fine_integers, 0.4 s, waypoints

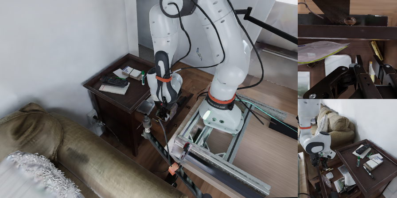R 242 85 215, -26 -2 -97, -2 100 -2, 23. Camera -69 681 1090, 40 -56 -73, -81 -59 0
24206,8473,21543,296,-28794,267,2314

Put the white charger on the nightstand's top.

29457,3940,23332,1222,-28787,133,8012
